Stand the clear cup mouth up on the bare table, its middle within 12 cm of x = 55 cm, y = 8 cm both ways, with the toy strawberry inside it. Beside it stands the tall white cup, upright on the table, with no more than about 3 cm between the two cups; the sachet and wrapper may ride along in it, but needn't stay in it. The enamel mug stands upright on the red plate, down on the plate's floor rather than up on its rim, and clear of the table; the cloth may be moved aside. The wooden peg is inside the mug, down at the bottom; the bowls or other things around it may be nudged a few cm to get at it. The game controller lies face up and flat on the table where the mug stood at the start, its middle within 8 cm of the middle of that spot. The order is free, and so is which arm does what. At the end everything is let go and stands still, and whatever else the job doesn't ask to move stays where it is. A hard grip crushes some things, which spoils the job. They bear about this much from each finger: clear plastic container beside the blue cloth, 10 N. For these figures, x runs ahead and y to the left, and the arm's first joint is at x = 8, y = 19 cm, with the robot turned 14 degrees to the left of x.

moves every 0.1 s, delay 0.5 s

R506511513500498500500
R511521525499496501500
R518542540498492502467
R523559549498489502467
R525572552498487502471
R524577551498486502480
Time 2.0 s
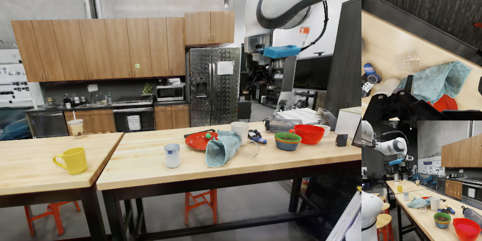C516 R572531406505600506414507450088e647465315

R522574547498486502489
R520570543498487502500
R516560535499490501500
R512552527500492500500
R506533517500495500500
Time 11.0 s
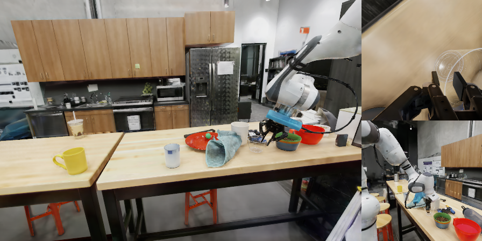C516 R602593444468593517421464549031e635461345

R501499503
hold
hold
hold
hold
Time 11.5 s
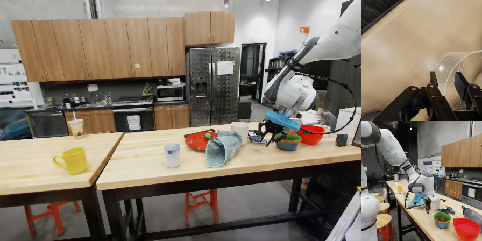C516 R602594444468593517421464550031e634461346

hold
hold
hold
hold
hold
R503483497
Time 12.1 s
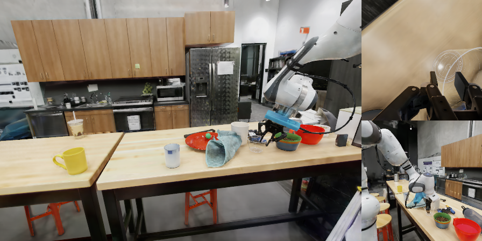C516 R602594445468593517421464550031e634461346

R507467495
R501444499499499499500
R494426504499499498500
R472428518498497495526
R454439530496495492526
R440460541495494489523
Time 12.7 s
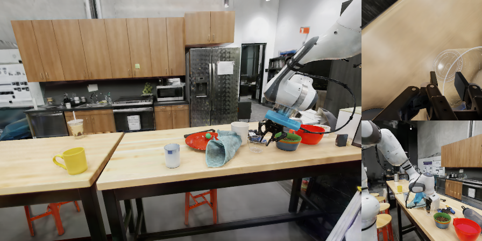C516 R602593445468593517420464549031e634461344

R434478551494493487514
R431493558493493487506
R429501563493493486500
R429507566493494486500
R428509568494494486500
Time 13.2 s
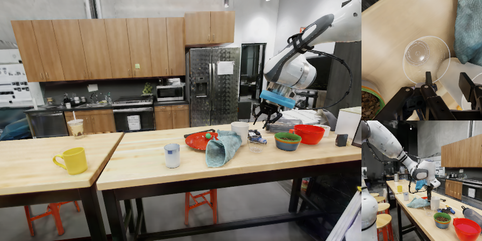C516 R591568452471595514416468543052e634461340

R430517568495494485500
R431525567496494485500
R442542560497494485500
R451556552498495486500
R469559539499498489500
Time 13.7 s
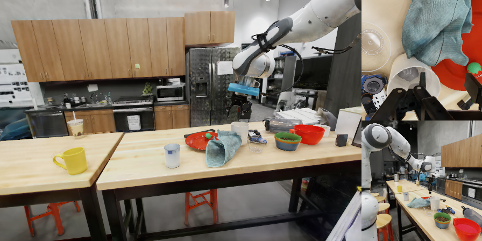C516 R563565470482598506407481533058e621467362

R482556528501500492500
R493534519501501493500
R498513514503502495500
R500499511504502496500
R501493508504502496500
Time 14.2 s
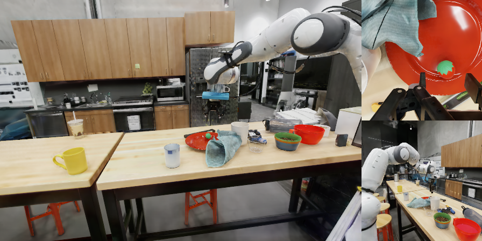C516 R541580486494600499403495523058e606483385

R502494506504502496500
R503496504503502495500
R502498502502502496500
R502499501501502497500
R502500500
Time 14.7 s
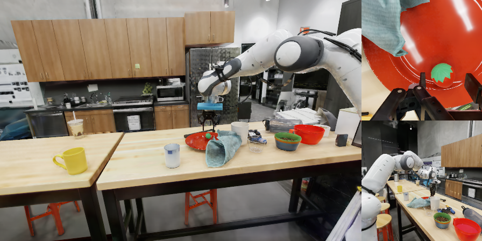C516 R539589490496600498403497522058e601492392

R503500500
R502500500
hold
hold
hold
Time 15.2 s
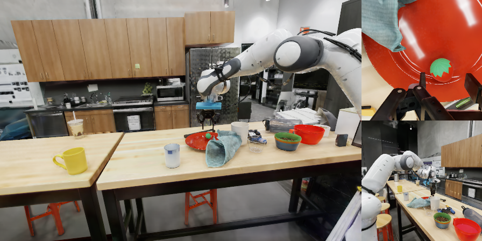C516 R539588491499600501403499524058e601492392

hold
hold
R496511504500491500500
R493521507500483500500
R493530507500484501500
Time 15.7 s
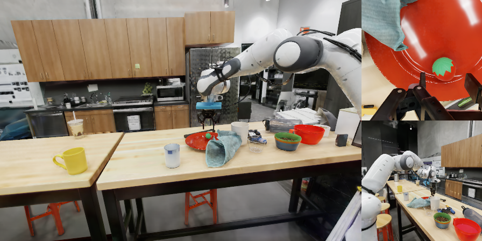C516 R540588491500600501403500524058e600493392

R494536506500489501500
R495533506501493502500
R495528506502495502500
R495516506502496503500
R495507505502497503500
R495500504502497503460
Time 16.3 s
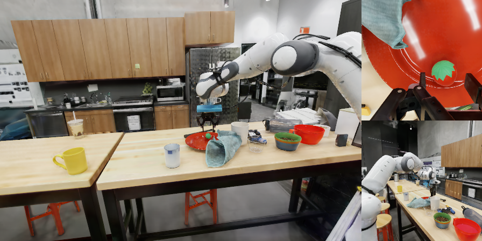C516 R539595491502600499401502514058e599495394

R496498504502497503460
R496498504502497503461
R496499503501497503470
R497500502501498502476
R499500501500498502476
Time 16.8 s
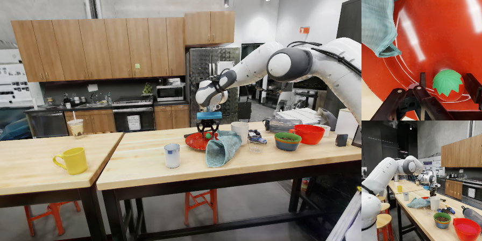C516 R539602492502600499401502512054e598499396

R500500500500499501476
hold
R501501499
R501501498
R501501498
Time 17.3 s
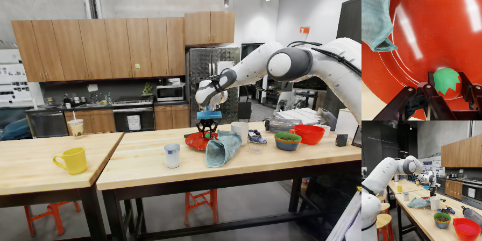C516 R538602493500600501401500510038e598499396

R501501498
hold
hold
hold
hold
R501479499
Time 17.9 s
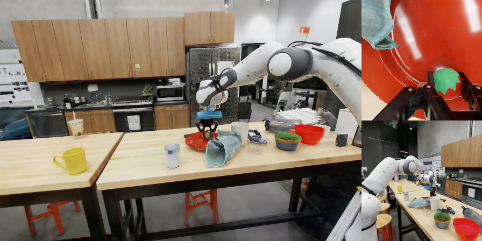C516 R538602493500600501400500510038e599499396

R502458498
R510432492500499500490
R520413483499497499490
R538412468498495499490
R552420454498495499490
R567440440497494499490
R575456430497494499490
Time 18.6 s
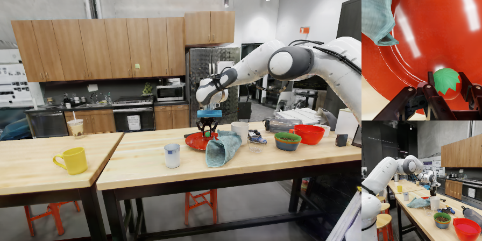C516 R537596493499600502400499509038e601495394

R580473423497494499490
R581482420497494500490
R580494421499495501490
R580502423500495502490
R571519431500495503490
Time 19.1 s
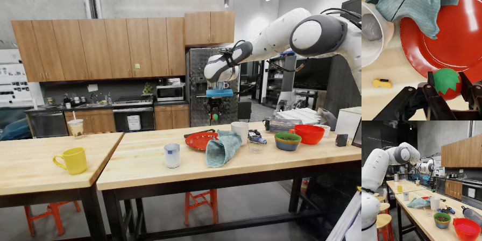C516 R554568484500600503400500503038e611478380

R562533438501495503490
R541543455501497504490
R524546470501498503490
R510530485501500503490
R503514495
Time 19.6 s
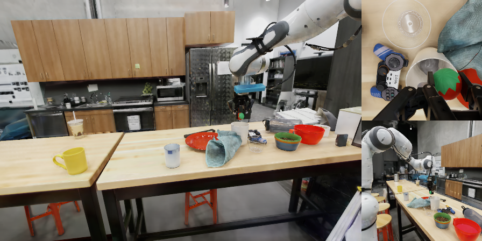C516 R585566460503600500400503495038e624464358

R500500502
R499495505
R499494505
R499494505
R499494504
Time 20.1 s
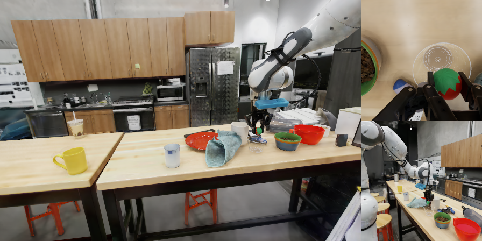C516 R596582447502600500400502492038e629462348

R498495503
R497496502
R497497502
R497499501
hold
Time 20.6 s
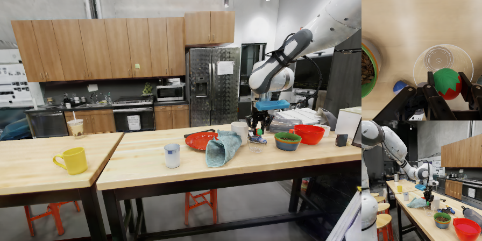C516 R596582448501600501400501492038e630462348

hold
hold
hold
hold
R501514499
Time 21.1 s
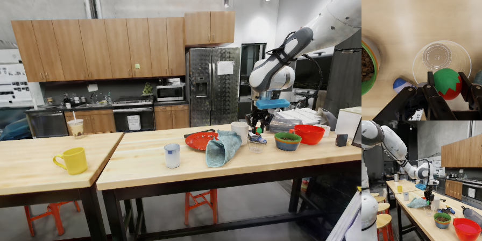C516 R596580449499600502400499493038e630462348

R500526499
R500537500
R499544501
R499542501
R500537501
R500524501502500501514
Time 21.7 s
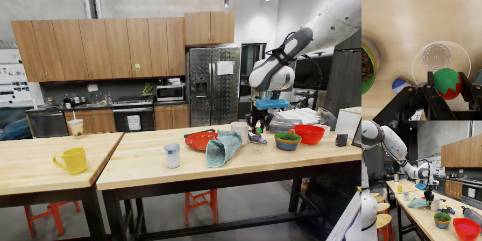C516 R596582449500600501400500493038e629462350

R500513501502500501510
R499506500502499501510
R499502500
R499502500
R499502500
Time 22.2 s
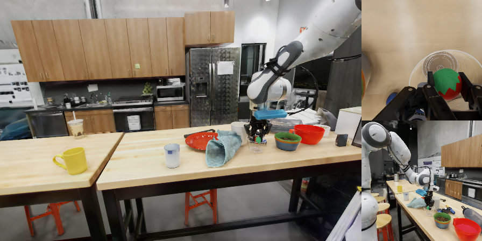C516 R596595449500600499400500493038e627463356

R500502499
R500502498
R500501498
hold
hold
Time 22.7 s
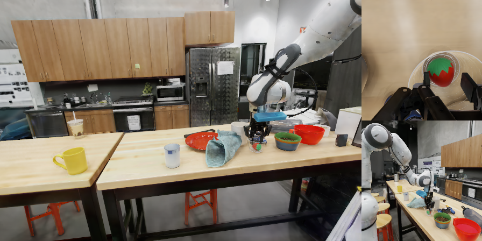C516 R596596449500600500400500492048e626464358

hold
hold
hold
hold
R500481499
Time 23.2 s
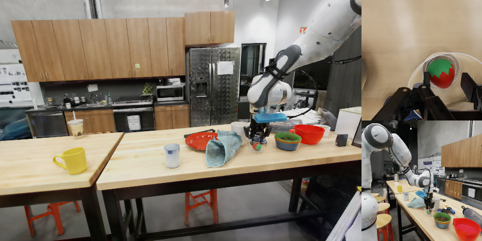C516 R596597449500600501400500492048e626464357

R500464499
R524456497499505500500
R548453496499510499500
R575463495498521499500
R592474494498530499500
R600485491498536498485
R600491489498539498485
R599494489497540497489
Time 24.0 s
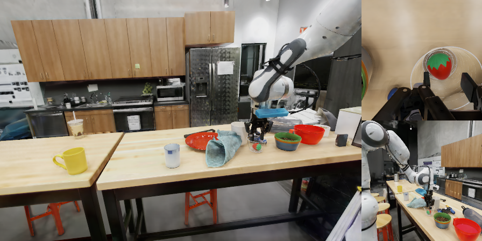C516 R599587449498600502400499495048e629462352

R598494490497540497500
R598494491497540497500
R599494492496541497500
R600492494496541497500
R602492497495541496500
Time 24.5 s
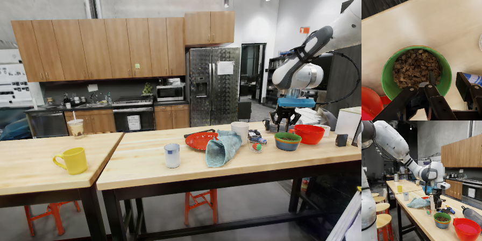C516 R634580450497600503407496536033e636461343

R603495499495541497500
R603498500494541497500
R600503501494539498500
R596506502494536499500
R580513504494525499500
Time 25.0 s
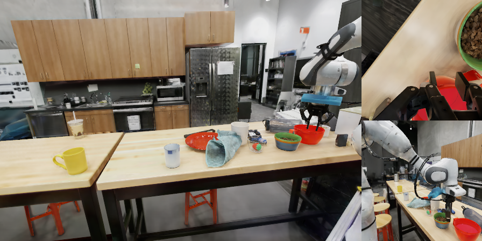C516 R670578447497600505436494577033e640461343

R567518505494515499500
R542517506494508500500
R525512506494504500500
R514507505495501500500
R509503504496501500500
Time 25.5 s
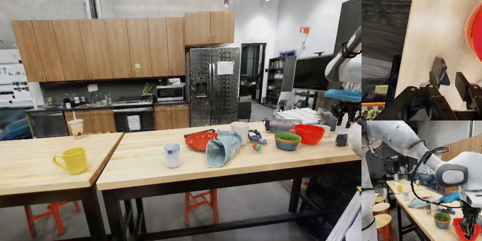C516 R705577446500600506475494597033e644463352

R507501502496501501500
R506501501496501501500
R506502501497501500500
R505503501
R503503501
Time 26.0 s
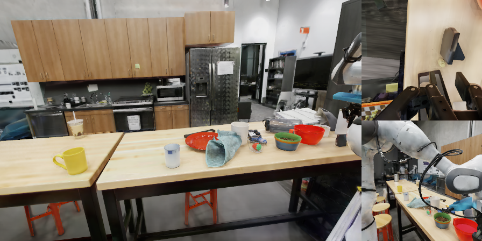C516 R714580448501600503481497598033e646466361

hold
hold
R498499500
R498498499
R498498499
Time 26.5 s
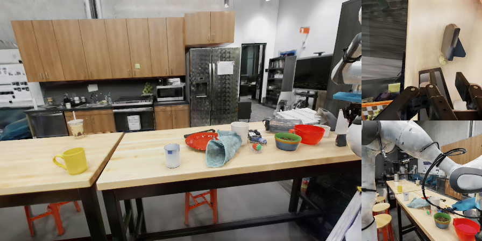C516 R716581448501600501482500598033e646466363

R498498499
R498498499
R498498499
R499498499
R499498499
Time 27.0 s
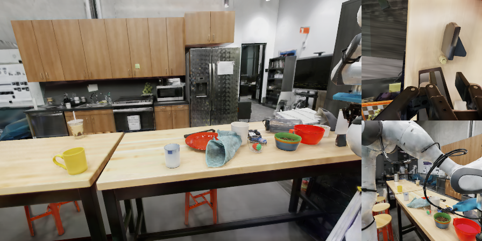C516 R716581448501600500482500598033e647467364

R499499498
R499499498
R499500498
R499501498
R499501498
R499502498
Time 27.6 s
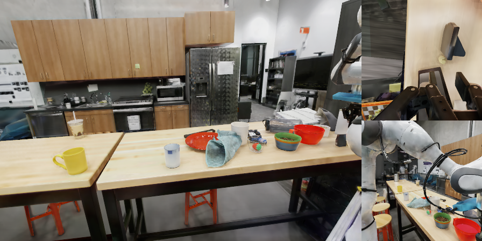C516 R716581448501600501482500598033e647467364

R499501498
hold
hold
hold
hold
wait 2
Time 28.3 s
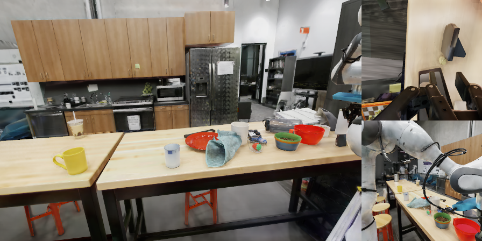C516 R715581448501600501482500598033e647467363

R502510505500501497494
R504520511501503493494
R505529512501503492500
R505535512501502493500
R505537510500501495500
R506536508500501497500
R506534507
R505533507
R505529507
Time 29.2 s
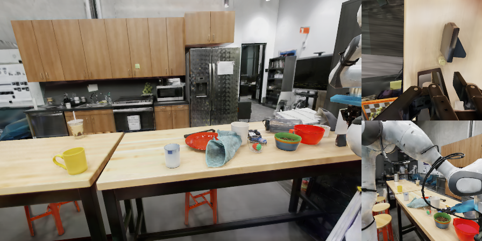C516 R715586449506600501485500599027e646467365

R505526507
R505518507
R505512507
R505508506
R505506506
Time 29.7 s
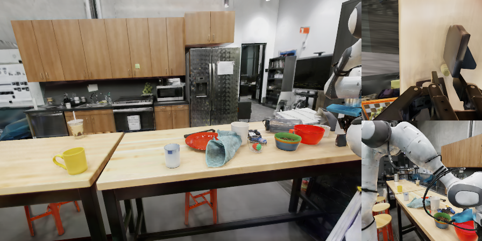C516 R715596449508600500485501599027e647470371

R505506506
R505506505
R504505504
R503503503
R503500503
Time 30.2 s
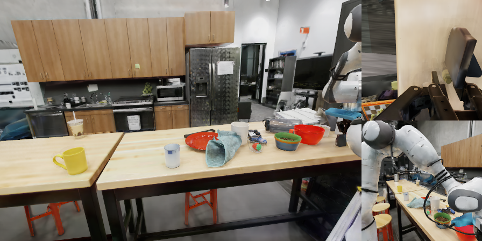C516 R715599450509600500486501599027e647471373

R502498503
R501498502
hold
hold
hold
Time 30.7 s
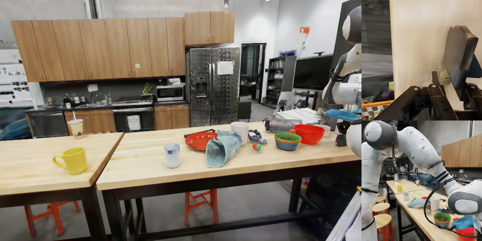C516 R716601451508600501486500599027e648472375

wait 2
R499500499500500500472
R499500499500500500472
R499500499500500500476
R499500499500500500485
R499500499500500500489
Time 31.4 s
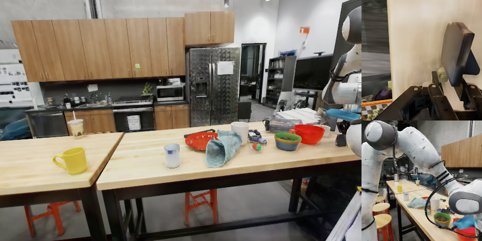C516 R716601451509600502485500599027e648472375

R499500499500500500489
R499500499500500500489
hold
hold
hold
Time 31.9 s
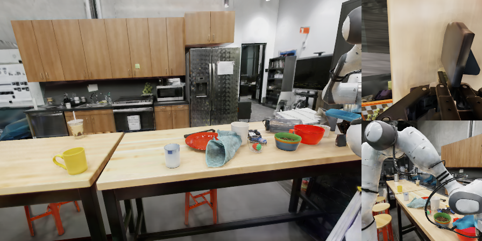C516 R716601451509600502485499599011e647471374

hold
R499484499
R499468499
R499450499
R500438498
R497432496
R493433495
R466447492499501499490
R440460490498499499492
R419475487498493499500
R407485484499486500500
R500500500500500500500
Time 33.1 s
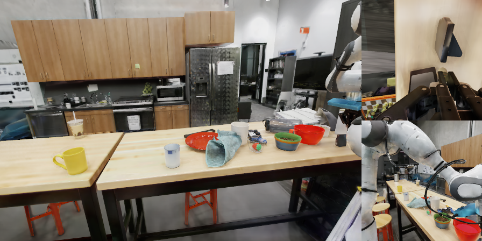C516 R716583452508600503484498599007e646467365

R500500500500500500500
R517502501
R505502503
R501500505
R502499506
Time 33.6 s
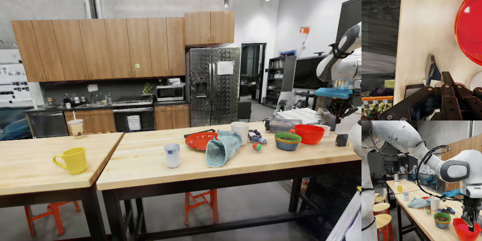C516 R692573451506600502474500597000e642463352

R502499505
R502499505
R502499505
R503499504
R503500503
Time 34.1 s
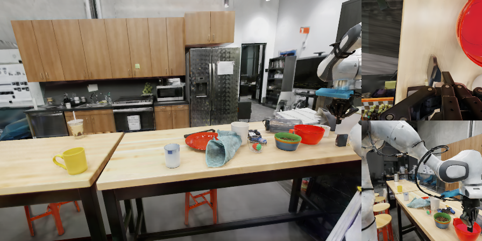C516 R696574450506600502476500597000e642463351

R502500501
hold
hold
hold
hold
R515506499501498499529
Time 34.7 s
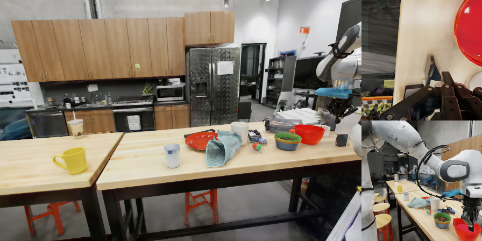C516 R696573452507600502476500597000e642463352

R530511499501495498529
R545517499502492497526
R553521500502490497517
R546527501501492497508
R536531503501494498500
